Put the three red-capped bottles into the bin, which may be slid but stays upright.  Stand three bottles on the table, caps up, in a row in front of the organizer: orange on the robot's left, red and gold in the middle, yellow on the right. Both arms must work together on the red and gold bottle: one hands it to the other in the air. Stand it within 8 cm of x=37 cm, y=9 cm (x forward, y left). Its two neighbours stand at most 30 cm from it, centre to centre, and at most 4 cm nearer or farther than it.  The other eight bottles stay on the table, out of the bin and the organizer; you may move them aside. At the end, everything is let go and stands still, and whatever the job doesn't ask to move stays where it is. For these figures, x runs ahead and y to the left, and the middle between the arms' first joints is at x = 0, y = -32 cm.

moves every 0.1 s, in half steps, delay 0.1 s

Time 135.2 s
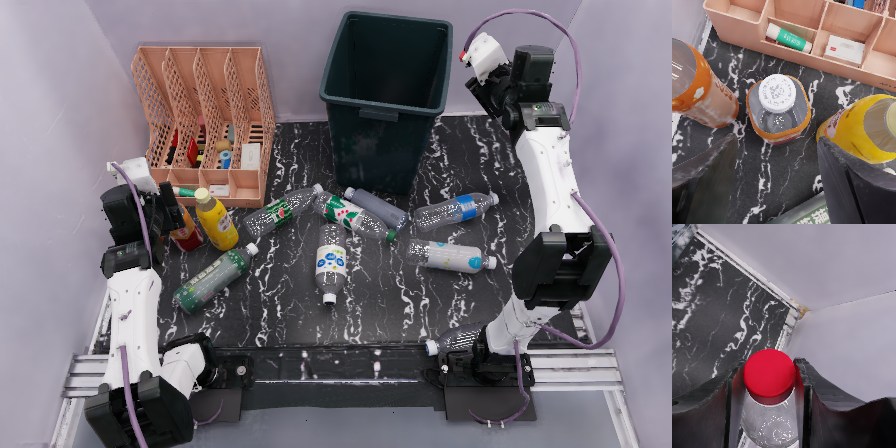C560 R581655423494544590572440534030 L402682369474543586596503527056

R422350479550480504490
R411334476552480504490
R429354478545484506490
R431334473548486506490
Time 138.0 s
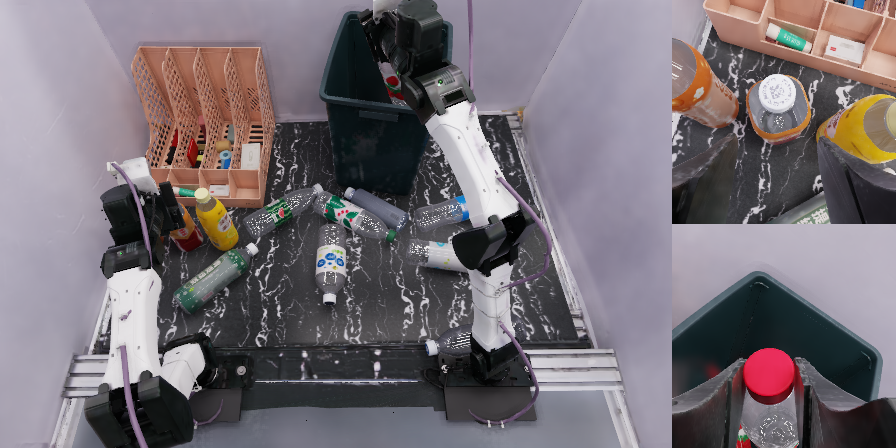C560 R520627434475514596591469528030 L402682369474543586596503527056

R504568527477494517490
R507576530475494520490
R507550524483494517490
R509556525482494518490
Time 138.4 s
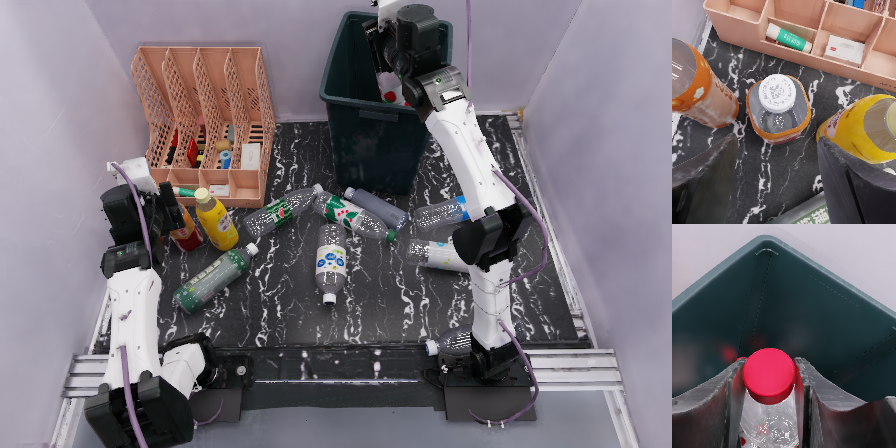C560 R522638438475524594593478530030 L402682369474543586596503527056

R507562524479494518490
R509574528476494518490
R507562524482494516490
R509566523479494516490
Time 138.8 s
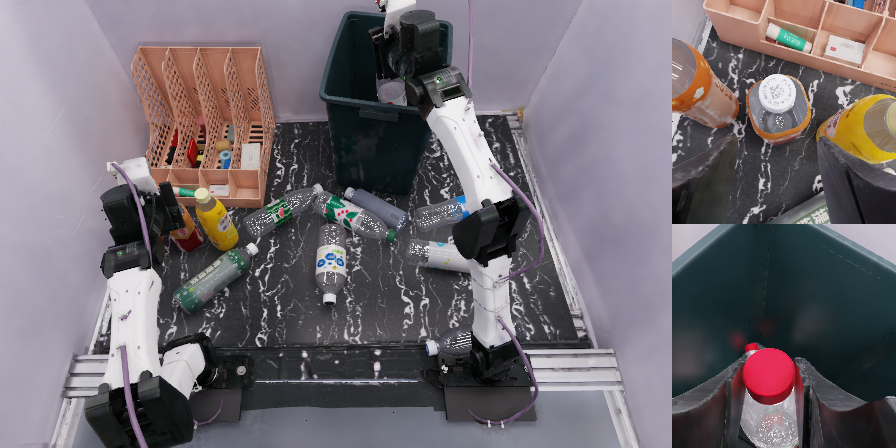C560 R523647441474532591594486532030 L402682369474543586596503527056

R507564518479494518490
R506554517482494518490
R509560517482496518490
R509566517479496518490
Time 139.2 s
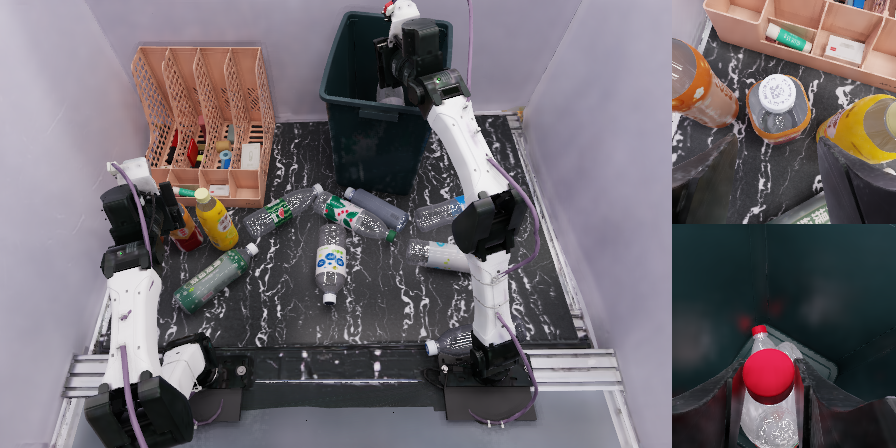C560 R525658444473541587595495532030 L402682369474543586596503527056

R509566514480496517490
R507562513480496517490
R507552507483496514490
R504542504486496514490
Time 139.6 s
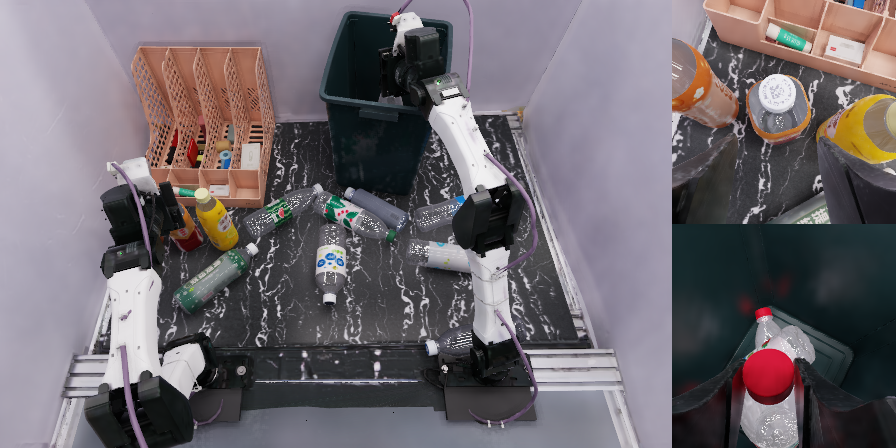C560 R527670445471549582595505530030 L402682369474543586596503527056

R501524501492496511490
R499512501494494509490
R497502503499494507490
R500498503500494506490
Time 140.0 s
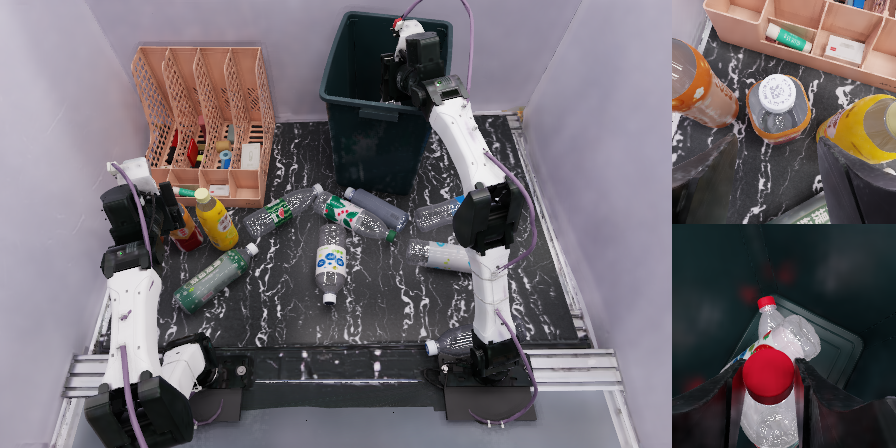C560 R527674445470553580595508530030 L402682369474543586596503527056

R500490503503496506525
R500488503503496506525
R501488504504496504523
R500488503504496504500
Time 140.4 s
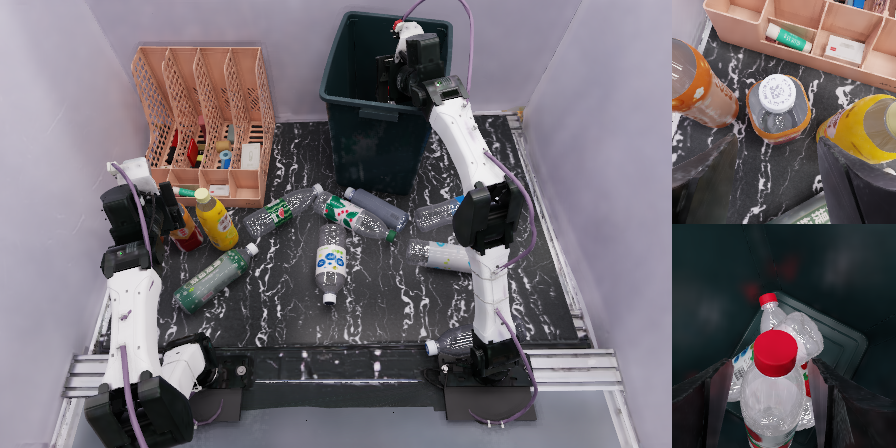C560 R527675445469553579595510531054 L402682369474543586596503527056

R500488503
R497488503
R496490501
R497492500
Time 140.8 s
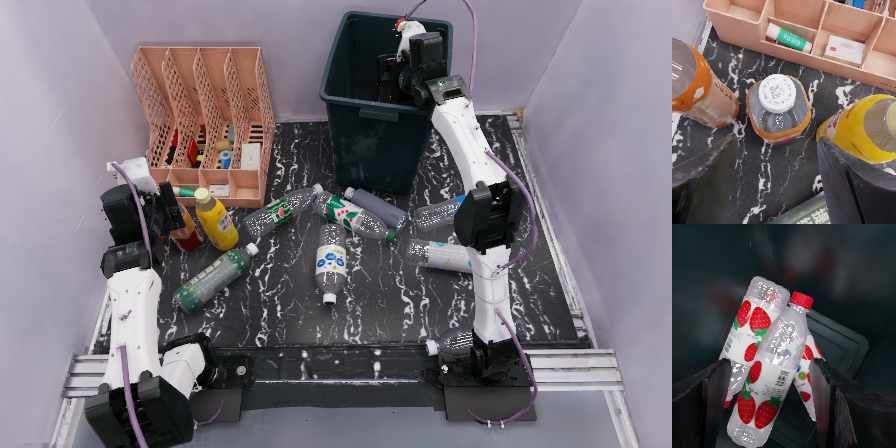C560 R527674445467552579594511532054 L402682369474543586596503527056

R500494500
R491460492508502500500
R484422484516502501500
R486384472523504503500
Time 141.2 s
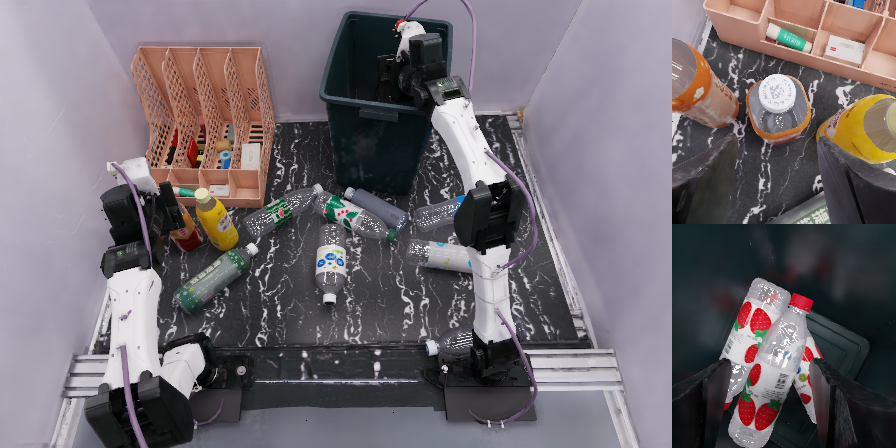C560 R527675446467552579594511532054 L402682369474543586596503527056

R491346458527506504500
R493360459525506503500
R507350436523506500500
R521362416517506497500
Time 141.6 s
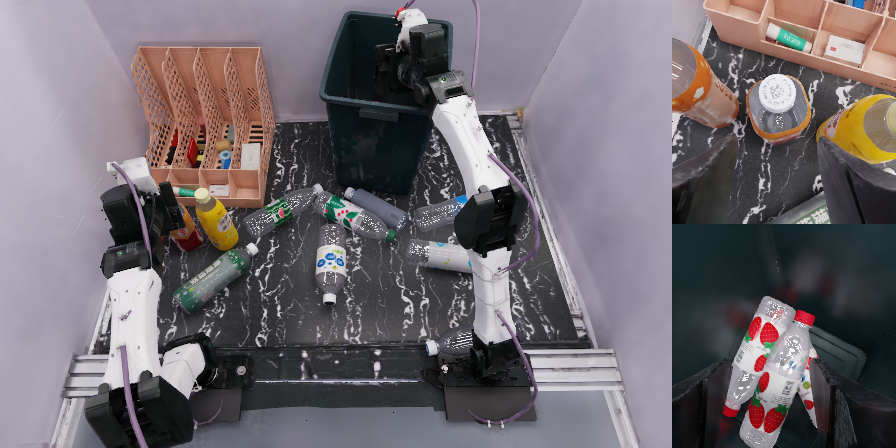C560 R525663444467544583594510532054 L402682369474543586596503527056

R535390405508508491500
R538418402501506487500
R535452416494506486500
R529482431490504484500
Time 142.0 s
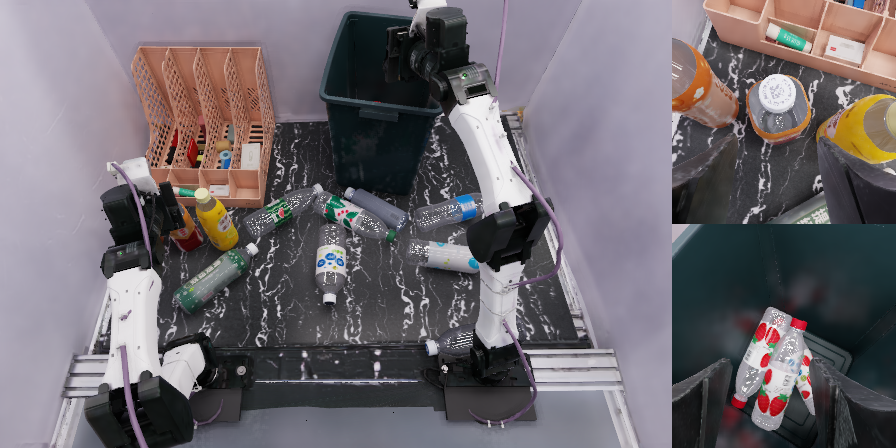C560 R530642431469537588595507531054 L402682369474543586596503527056

R528506443486504483500
R527514448486504483500
R525506452489504483500
R522496452491504486500
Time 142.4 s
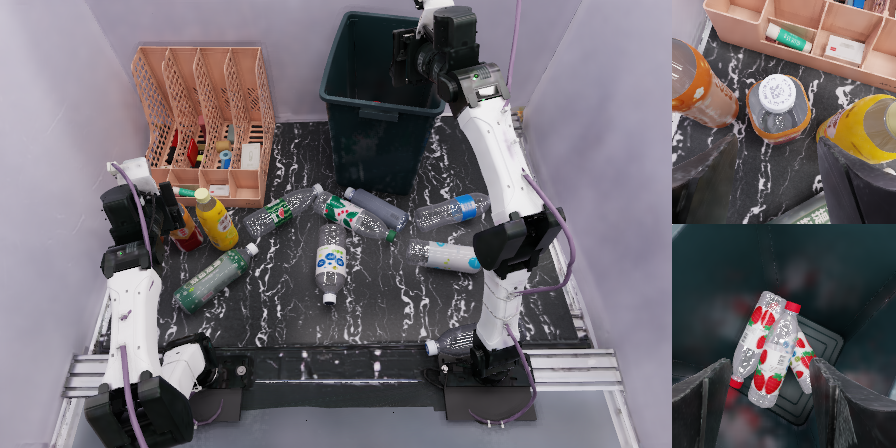C560 R532644426471543586595504530054 L402682369474543586596503527056

R521490456496504487500
R521490459496504490500
R520490460496504490500
R520490463496502490500
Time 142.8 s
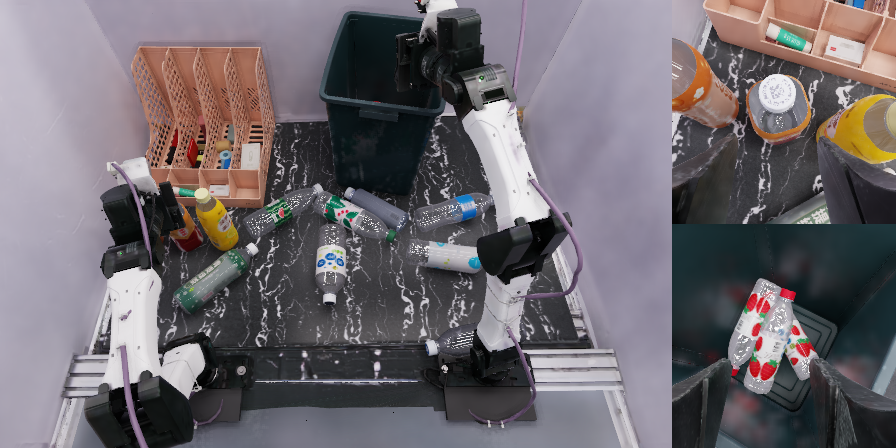C560 R534643423472544585596503529054 L402682369474543586596503527056

R518494465494502489500
R515496470496502490500
R513496473497502492500
R511492477499502493500
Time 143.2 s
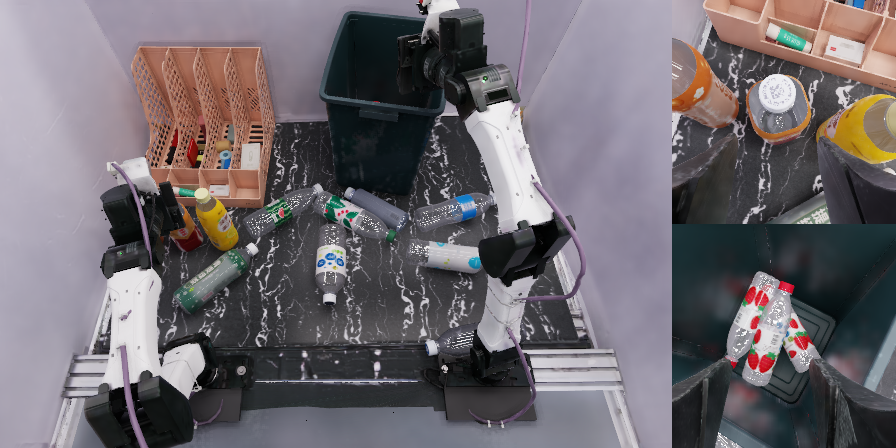C560 R535643421473546584595502530054 L402682369474543586596503527056

R511492477499502493500
R511492480499502493500
R511492480499502493500
R510492482500502494500
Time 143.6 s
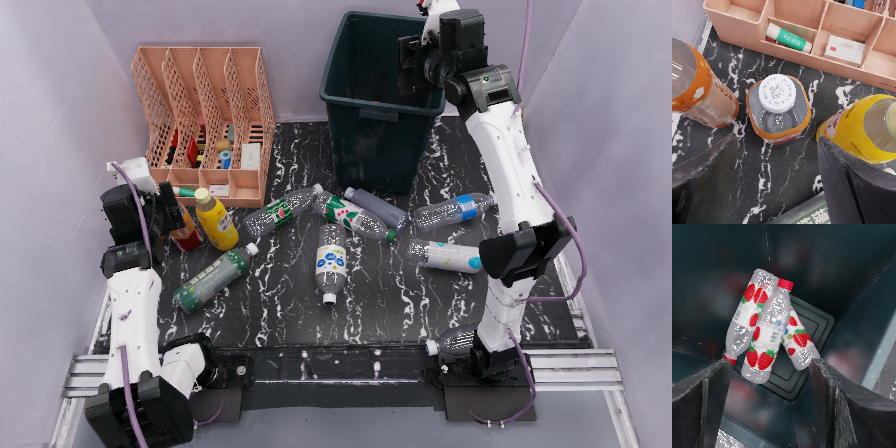C560 R535643420473547584596501529054 L402682369474543586596503527056

R506490486
R501492493
hold
R499510504
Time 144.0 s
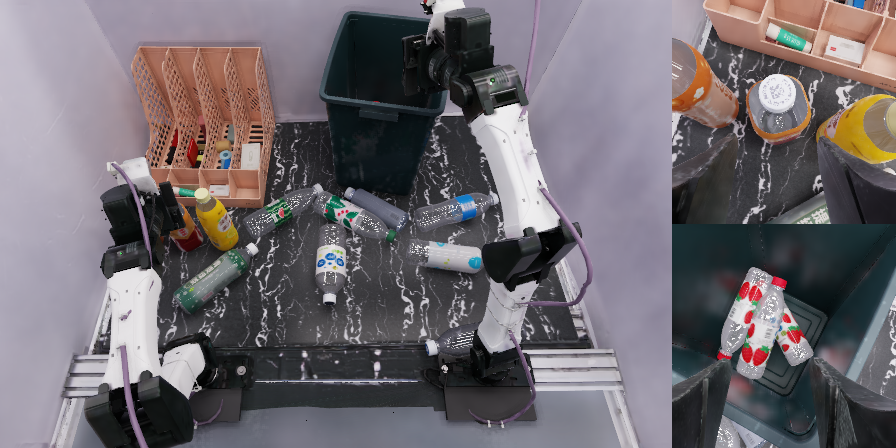C560 R537640417476546585596499528054 L402682369474543586596503527056

R497512506
R496510507
R496510507
R497508506
R497508506
R497508506
R497508506
R497508506
R497508506
R497508506
R497508506
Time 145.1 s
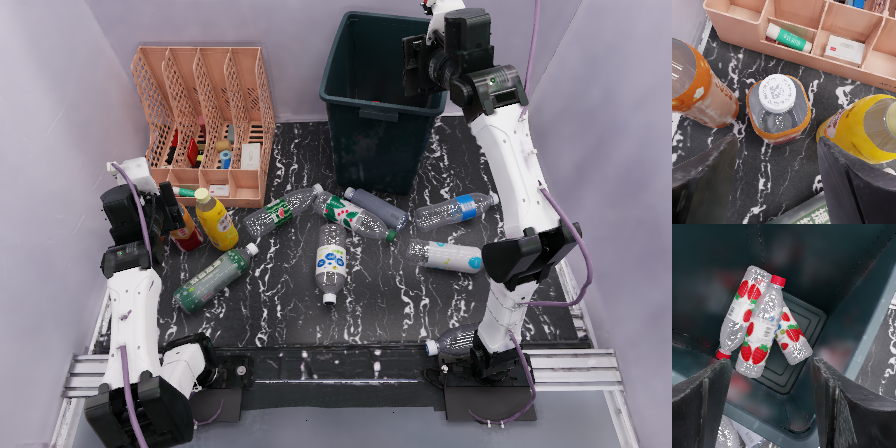C560 R537641417476547585596499528054 L402682369474543586596503527056

R497504503
hold
hold
hold
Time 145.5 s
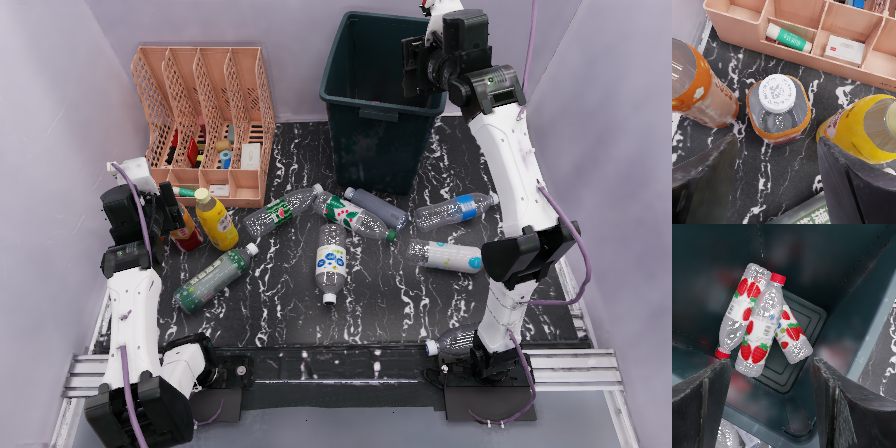C560 R537642418476548584596499528054 L402682369474543586596503527056

hold
hold
hold
hold
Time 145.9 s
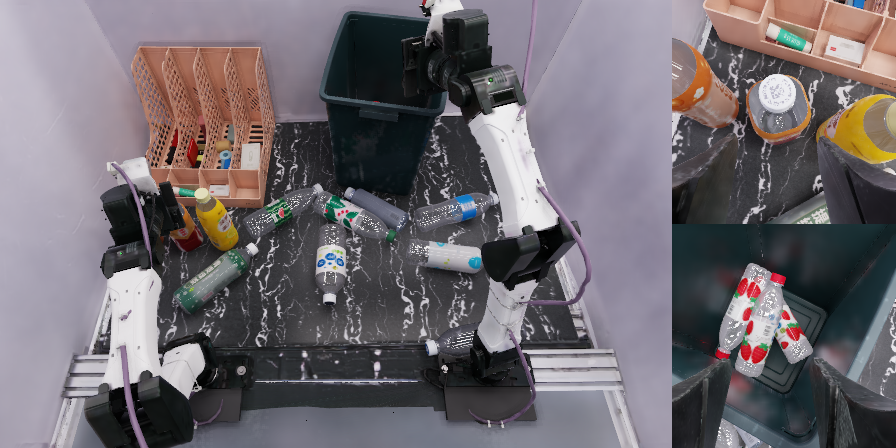C560 R537642418476548584596499528054 L402682369474543586596503527056

done
